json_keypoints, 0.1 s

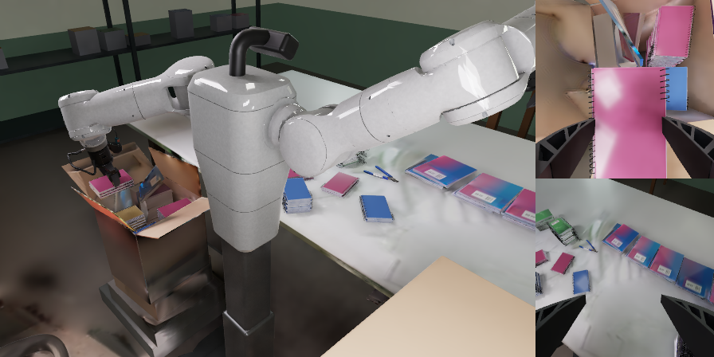R 459 -369 449, 50 31 -81, 52 -85 0, 89. L -106 673 10, 19 14 -97, 3 -99 -14, 82. Camera -534 -645 779, 58 63 -52, 74 -68 0
{"right": {"points": [398.0, -406.1, 545.8, 430.0, -322.7, 448.8, 487.0, -415.8, 449.0]}, "left": {"points": [-128.7, 656.4, 126.6, -104.5, 622.7, 3.0, -107.7, 723.5, 16.8]}}

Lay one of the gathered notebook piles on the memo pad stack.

{"right": {"points": [398.1, -406.1, 545.8, 429.9, -322.4, 448.8, 487.2, -416.0, 448.9]}, "left": {"points": [-127.7, 657.7, 121.4, -104.8, 644.1, 0.5, -106.3, 704.6, 8.8]}}
